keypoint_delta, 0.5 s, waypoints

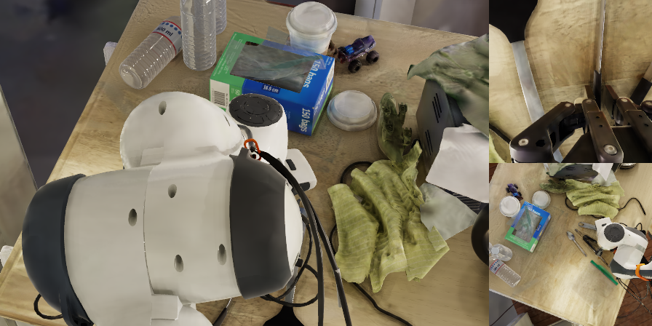R 13 1115 691, 0 100 0, -93 0 37, 17. Camera 1134, 0 79 62, 100 0 0

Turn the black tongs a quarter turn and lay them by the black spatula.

R500500504511501496488500506
